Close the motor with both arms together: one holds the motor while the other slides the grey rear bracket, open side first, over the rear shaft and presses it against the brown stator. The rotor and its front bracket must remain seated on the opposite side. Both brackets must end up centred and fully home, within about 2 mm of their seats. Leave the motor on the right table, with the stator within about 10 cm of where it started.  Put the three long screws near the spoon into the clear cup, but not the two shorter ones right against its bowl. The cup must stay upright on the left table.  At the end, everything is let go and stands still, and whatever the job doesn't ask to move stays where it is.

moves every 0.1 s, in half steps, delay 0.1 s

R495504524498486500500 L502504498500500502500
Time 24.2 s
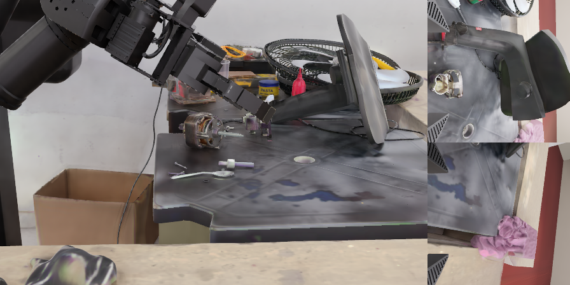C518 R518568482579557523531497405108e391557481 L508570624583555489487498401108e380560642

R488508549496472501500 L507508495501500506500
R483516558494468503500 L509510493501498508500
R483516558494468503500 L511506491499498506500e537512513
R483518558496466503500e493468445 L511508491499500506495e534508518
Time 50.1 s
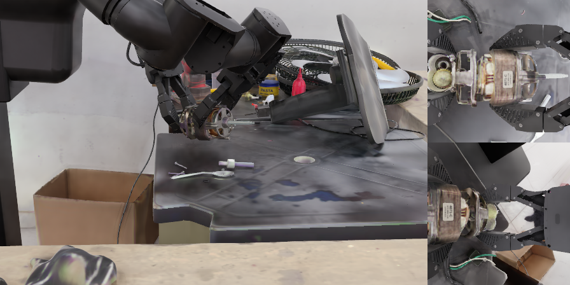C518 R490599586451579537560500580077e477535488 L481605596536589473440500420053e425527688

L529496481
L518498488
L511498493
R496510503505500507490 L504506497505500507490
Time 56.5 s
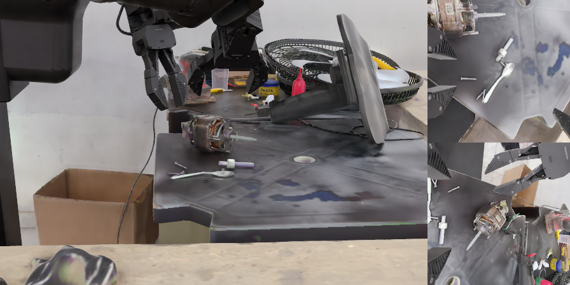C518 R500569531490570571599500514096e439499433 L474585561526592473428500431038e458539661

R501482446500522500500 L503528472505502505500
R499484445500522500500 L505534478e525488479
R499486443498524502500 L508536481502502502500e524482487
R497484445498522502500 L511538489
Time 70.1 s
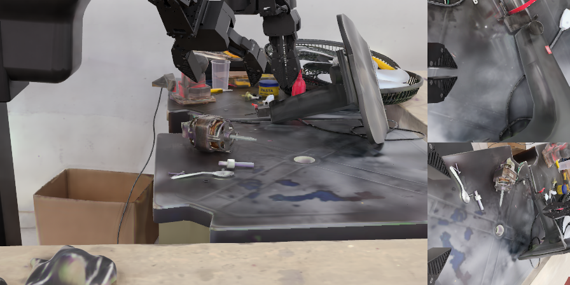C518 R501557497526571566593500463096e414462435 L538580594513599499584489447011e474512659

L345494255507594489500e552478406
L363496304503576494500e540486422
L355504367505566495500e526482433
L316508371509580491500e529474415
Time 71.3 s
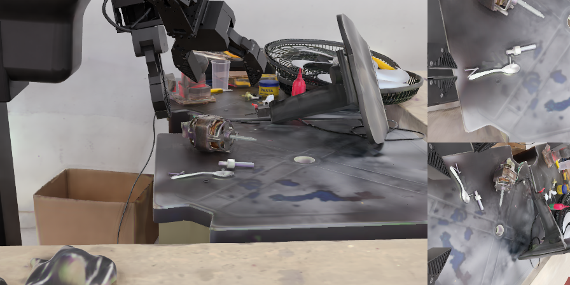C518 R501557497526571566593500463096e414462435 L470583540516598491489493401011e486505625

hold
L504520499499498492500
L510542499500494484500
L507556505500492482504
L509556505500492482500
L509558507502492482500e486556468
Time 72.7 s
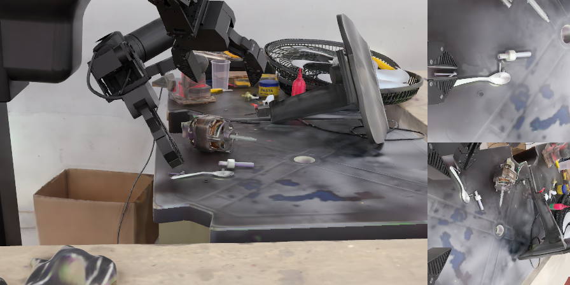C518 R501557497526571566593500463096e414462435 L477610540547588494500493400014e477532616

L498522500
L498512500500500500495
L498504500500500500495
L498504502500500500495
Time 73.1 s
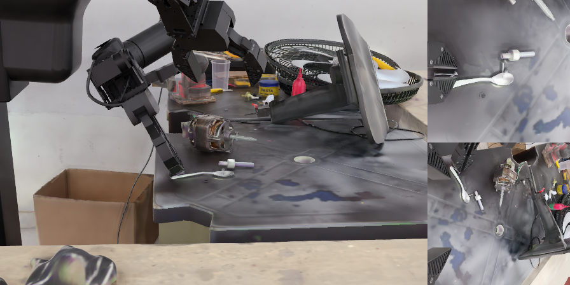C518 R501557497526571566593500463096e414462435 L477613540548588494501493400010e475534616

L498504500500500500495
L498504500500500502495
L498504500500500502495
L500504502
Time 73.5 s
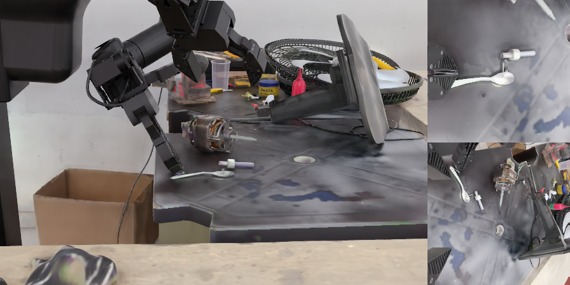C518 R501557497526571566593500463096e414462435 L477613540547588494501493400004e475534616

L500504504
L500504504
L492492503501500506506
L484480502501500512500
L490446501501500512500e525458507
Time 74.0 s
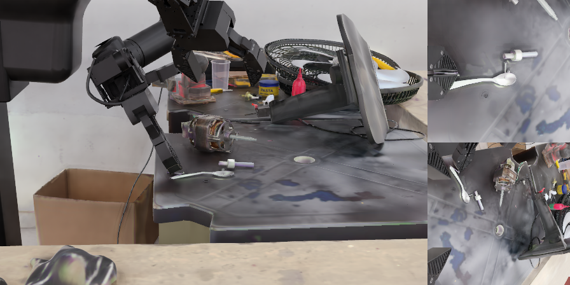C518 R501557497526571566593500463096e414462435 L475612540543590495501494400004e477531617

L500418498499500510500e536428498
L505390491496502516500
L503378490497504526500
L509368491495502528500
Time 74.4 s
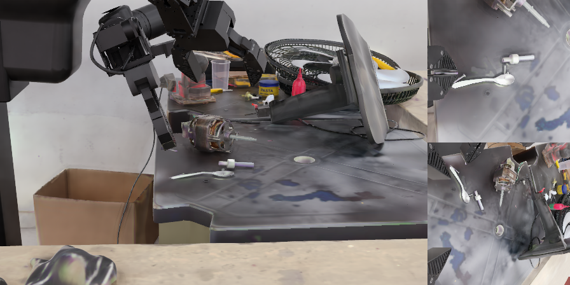C518 R501557497526571566593500463096e414462435 L473594541529596497501496400004e482520620

L509364489493502527500e523412541
L509414489494502513500e516438520
L516460488
hold
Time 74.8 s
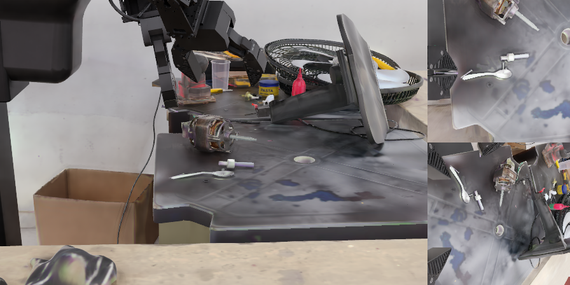C518 R501557497526571566593500463096e414462435 L474577540518598494501493400004e486509627

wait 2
L512498503500494500500e500500504
L552500517500480502500e497504522
L608504542498458504500e494506550
L660508578498438504500e487510573
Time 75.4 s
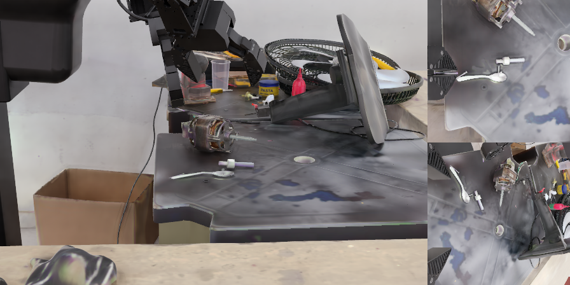C518 R501557497526571566593500463096e414462435 L484578544517598496515493401004e484510632

L692510623497420506500e479512590
L712512679497406508500e467512605
L710514740497394510500e456508615
L623508662497434506500e469504571
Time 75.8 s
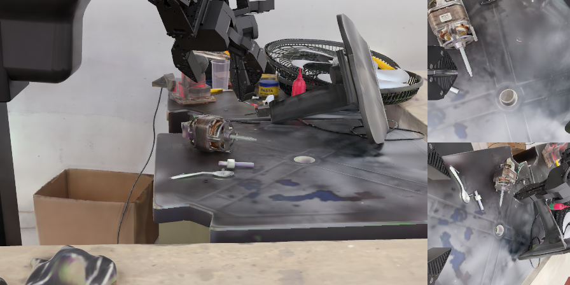C518 R501557497526571566593500463096e414462435 L524580578511599504571495429004e479511650

L603508696498430504500e461502572
L601512791495404507500e440502595
L579506742500424504500e450498576
L535500742498428504500e448494566
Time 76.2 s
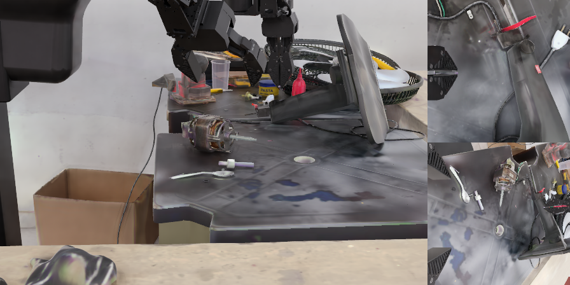C518 R501557497526571566593500463096e414462435 L543582625505600507597497476004e469511667

L501498819493406505500e425490581
L499494770500424502500e437490567
L460488741498432500500e439488555
L417480778494418497500e422482561
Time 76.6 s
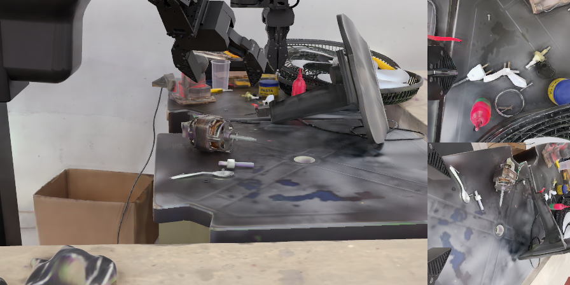C518 R501557497526571566593500463096e414462435 L541581671499600504597500523004e457509680

L428480739500432498500e433484550
L414476687498442498500e445484536
L387470694497436496500e437480537
L352456736503426494500e420474543
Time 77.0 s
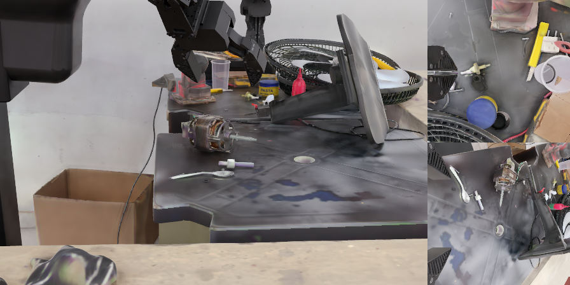C518 R501557497526571566593500463096e414462435 L521576722499600503572499569004e445506688

L384466655501448494500e442480527
L432482580499470496500e468490514
L472492535500488498500e487496504
L495498507
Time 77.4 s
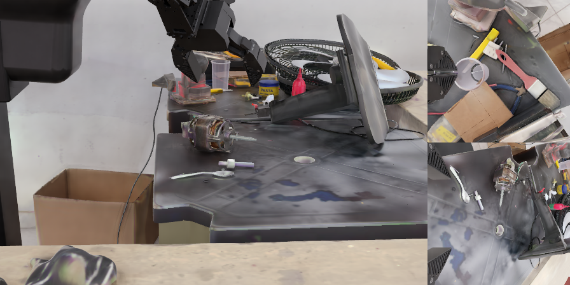C518 R501557497526571566593500463096e414462435 L505571743502600503553497585004e436503693

hold
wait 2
L495522505
L493546507
L489558509
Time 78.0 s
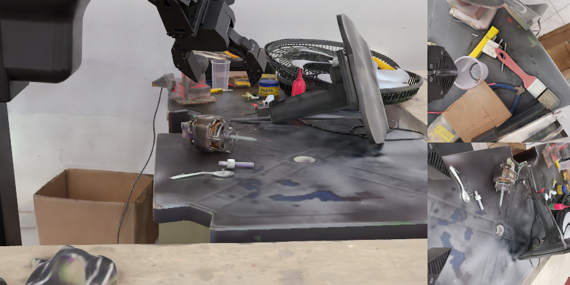C518 R501557497526571566593500463096e414462435 L505575744502600503553496585004e436504693

L491558507
L496554503
L498550502
L500548498e507534489
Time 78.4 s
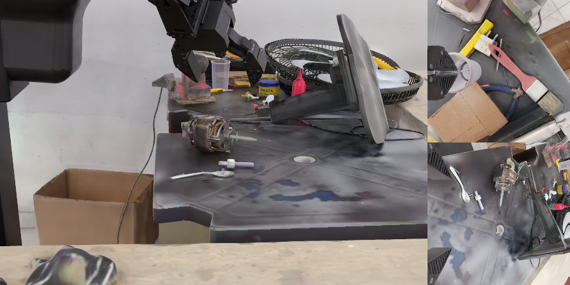C518 R501557497526571566593500463096e414462435 L504586745502600503553496585004e437508692

L498548500e507536489
L498532498498498500514
L498510500500498500506
hold
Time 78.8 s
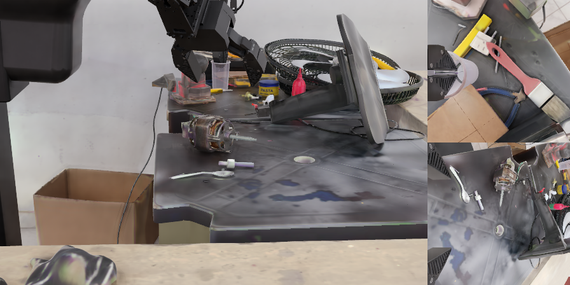C518 R501557497526571566593500463096e414462435 L504592745502600503553497585011e438512690

hold
hold
hold
L498454502
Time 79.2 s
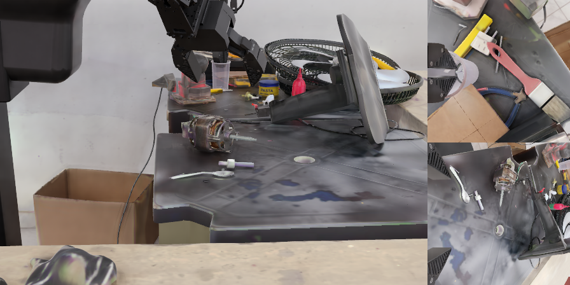C518 R501557497526571566593500463096e414462435 L504592744502600503553497585010e437511691

L498406500
L502380502
L504384497
L504430497
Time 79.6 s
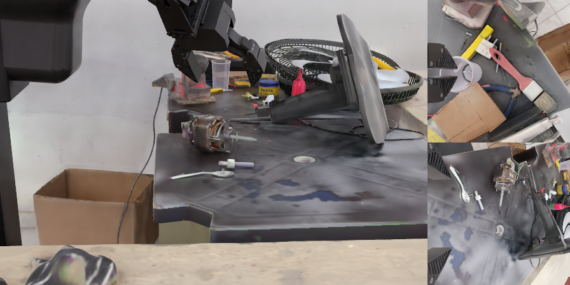C518 R501557497526571566593500463096e414462435 L503571744501600503552497585010e435506693

L504476499
hold
hold
hold
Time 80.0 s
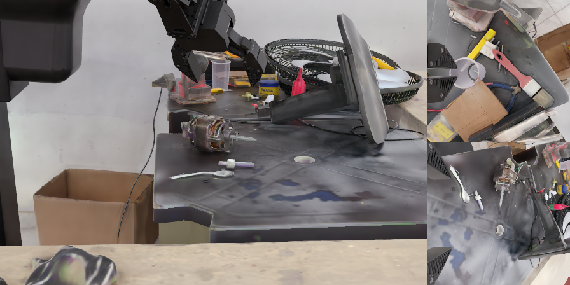C518 R501557497526571566593500463096e414462435 L503569744502600503552496585010e434504693

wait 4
L506498499500504500500e500500500
L525494491506516499500e502498500
L553488480512532498500e506498499
L581482462518550498500e510496497
L604476440525562497500e515496496
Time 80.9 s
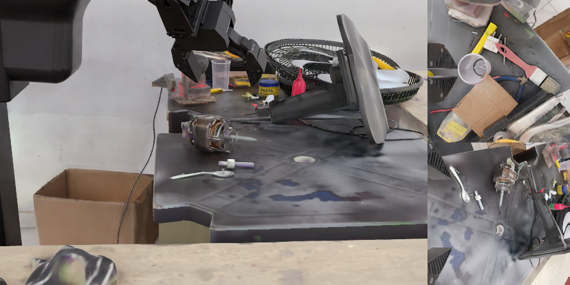C518 R501557497526571566593500463096e414462435 L512566741504599511569490572010e435503693

L624470411527576495500e515494496
L632466379529586494500e517492496
L630466349531594492500e517490496
L618470313531602494500e519488494
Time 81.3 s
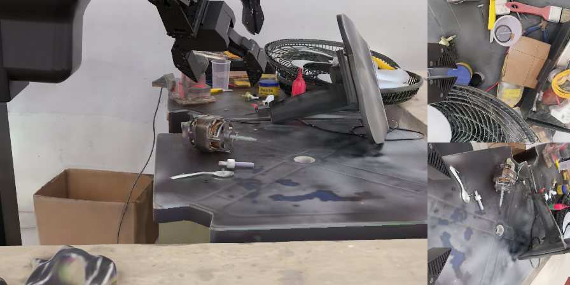C518 R501557497526571566593500463096e414462435 L538559719520595525595476518010e438502692

L597474282531606494500e521486495
L566482262527606493500e519484494
L527494251527606497500e517482494
L486506254526606499500e517480494
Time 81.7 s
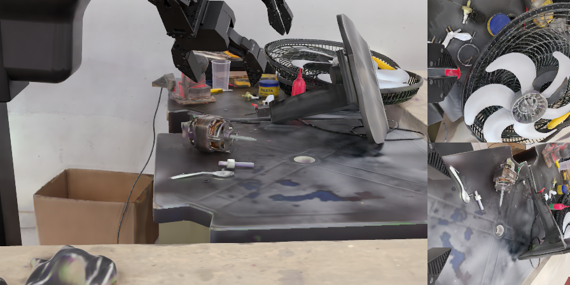C518 R501557497526571566593500463096e414462435 L552556673542588521578477442010e441499691

L451516264522602503500e515480494
L417526290522594505500e513480496
L397530320520588504500e511480495
L385534353517578508500e508482497
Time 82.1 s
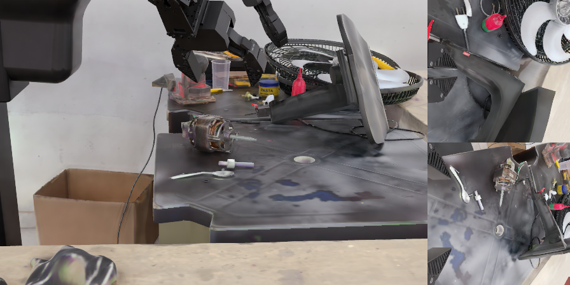C518 R501557497526571566593500463096e414462435 L537561630548588502522490403010e443495690

L389532390515566508500e506484497
L401526417513554506500e506486497
L424520446509538505500e504490499
L456512468506524503500e504494499
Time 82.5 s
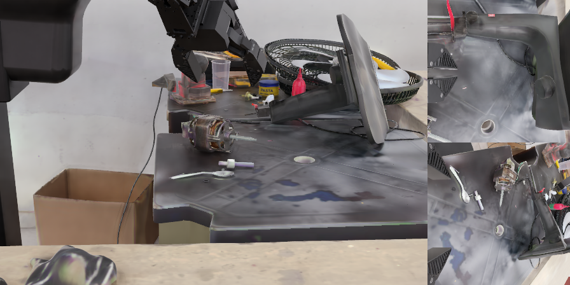C518 R501557497526571566593500463096e414462435 L517566612543590493485499401010e444492690

L483504488502510500500e502496498
L497500496
hold
hold
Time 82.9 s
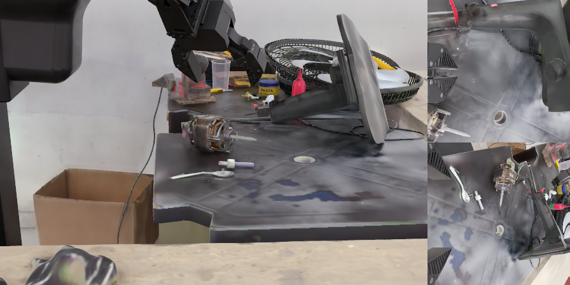C518 R501557497526571566593500463096e414462435 L515567611542590492480500402010e445492690

hold
L502500496e504498499
L512500487498504498500e509498495
L523498477495506493500e515498492
L534496468493508491500e522496489
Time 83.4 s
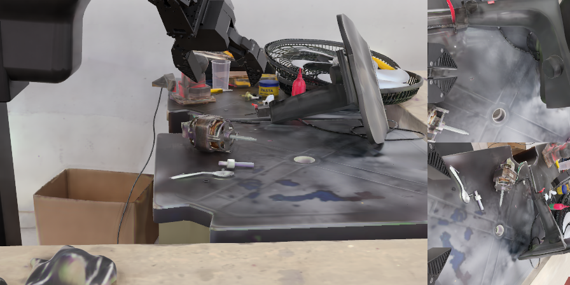C518 R501557497526571566593500463096e414462435 L518566608544589489478499402010e446491689

L542496455491512489500e528496485
L551490444490516487500e535494480
L553490432488520484500e537494476
L556488422486524482500e542492473
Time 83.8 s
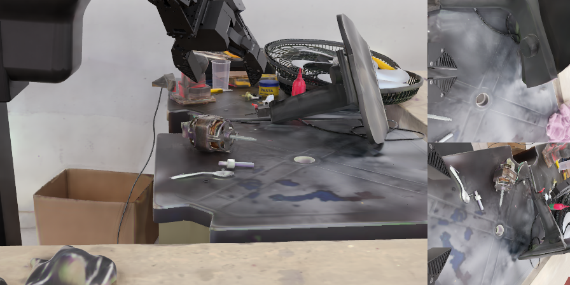C518 R501557497526571566593500463096e414462435 L528564596551583476466494406010e453490685

L549486413486528480500e544492467
L546482405487534478500e547492463
L535478394488540480500e550492458
L524478388488544480500e550492454
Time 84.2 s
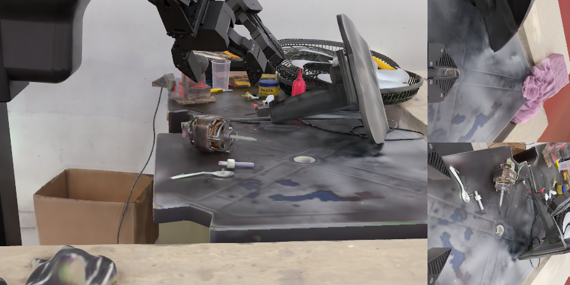C518 R501557497526571566593500463096e414462435 L537560575554571454442492419010e462489678

L509480382489548478500e549492450
L488488386493552479500e547492447
L470494387496558481500e545492443
L453500393500562482500e544492439
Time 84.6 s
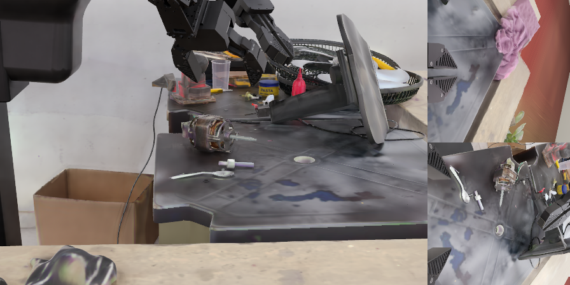C518 R501557497526571566593500463096e414462435 L534556550540560430414498449010e471487667

L437510406504564484500e540494438
L423520420508566487500e538494436
L415530437512568487500e534496436
L411542457516568488500e530496435
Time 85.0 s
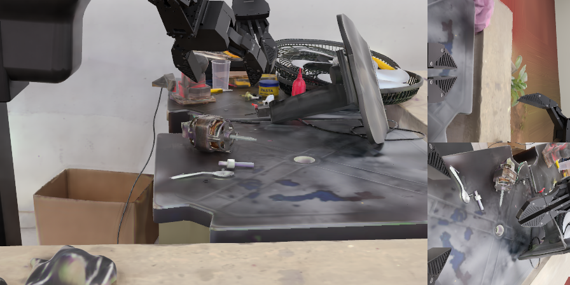C518 R501557497526571566593500463096e414462435 L517559533508561421401510498010e479486655

L412548475517564490500e526498437
L416554494521562491500e522498438
L424556511523560491500e520498440
L433554524525556491500e515498443
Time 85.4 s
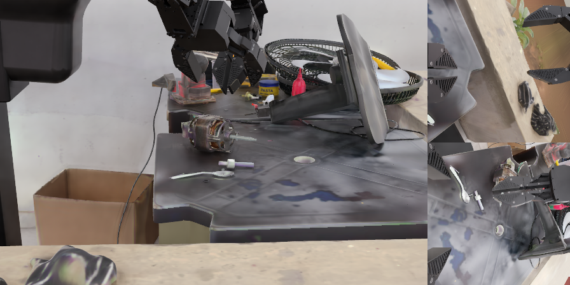C518 R501557497526571566593500463096e414462435 L499569530477572435412514546010e484485642

L447552534527550491500e512500449
L459544537525544493500e510500453
L469538538523538495500e507500459
L479534540521532495500e504500464
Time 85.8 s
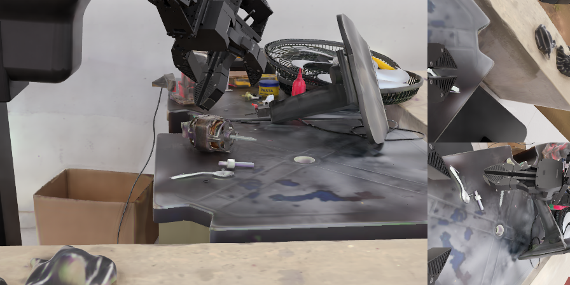C518 R501557497526571566593500463096e414462435 L489579538463584460433506574010e486485633

L488526533517526494500e503500472
L495518526513518496500e502500480
L498508514508510499500e501500488
L501504506e501500494
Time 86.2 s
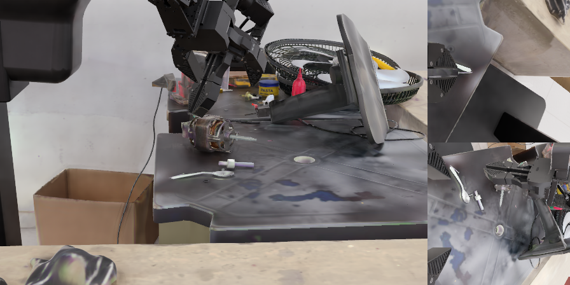C518 R501557497526571566593500463096e414462435 L487583544461588474445500583010e486485628

L502502500
hold
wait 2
L489520493500500500505
L480540485500500500505
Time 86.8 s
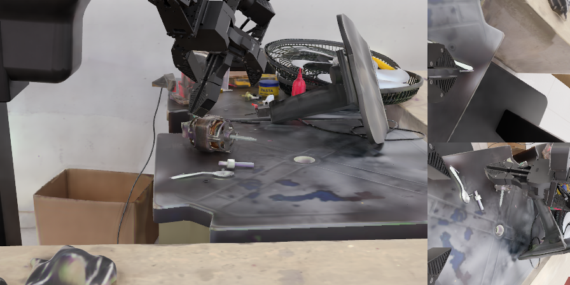C518 R501557497526571566593500463096e414462435 L487584543461588474445500583010e487486627

L474552485
L473550487e502554502
L475550487e501560506
L470544480
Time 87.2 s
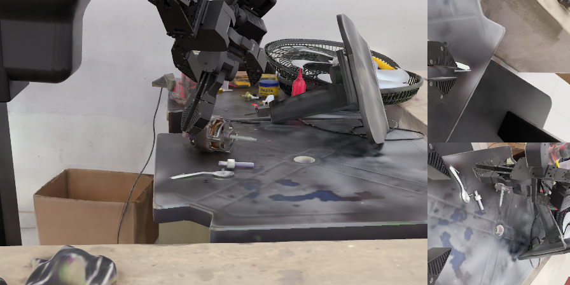C518 R501557497526571566593500463096e414462435 L482594541461588475445500584014e487493625

L474546481
L476548481
L479552487e494560499
L483552490e491568505
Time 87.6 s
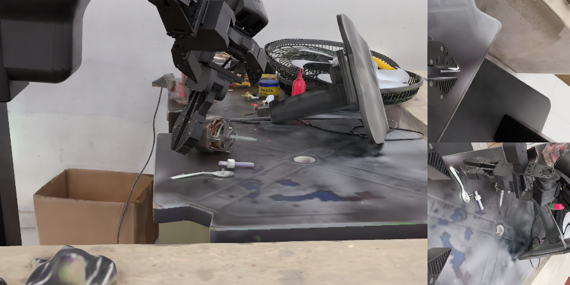C518 R501557497526571566593500463096e414462435 L477604537461589475446500584014e487502623

L489542491
L497534496
L500526498
L500522500e491538509
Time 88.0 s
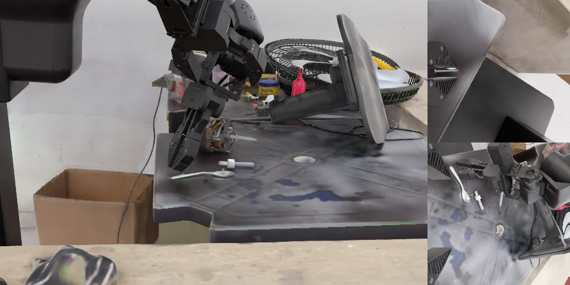C518 R501557497526571566593500463096e414462435 L475612536460588474445500584014e485511623

L502512500500500500495e493530511
L499502496498496502495
L500502500500498500495
L502502502500498500495
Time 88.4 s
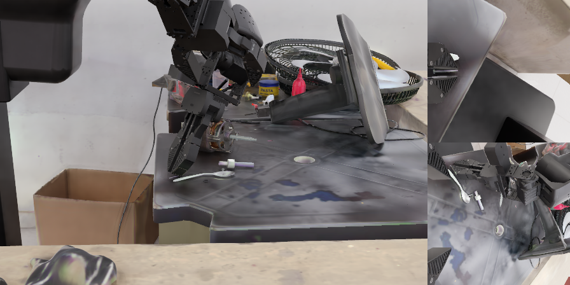C518 R501557497526571566593500463096e414462435 L475613536460588474445500584009e484514623

L502502502500498500495
L502502502500500500495
hold
hold
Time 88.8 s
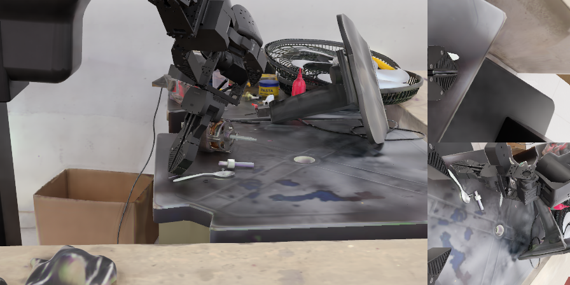C518 R501557497526571566593500463096e414462435 L475613536460588474445500584004e484514624

hold
L502478500500498498506
L502452500
L502420498
